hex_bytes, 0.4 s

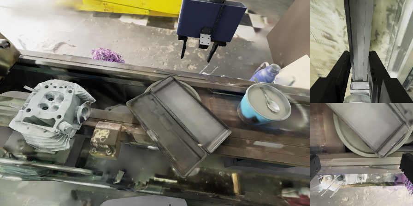R 150 316 362, -3 98 -19, -99 0 13, 77. L -700 342 295, -15 86 49, -13 47 -87, 14. Base. Head -6 60. Camera 491, 6 86 50, 100 -7 0

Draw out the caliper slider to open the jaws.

8008008008008008000DD8137718868067FB803FFF800800800800800
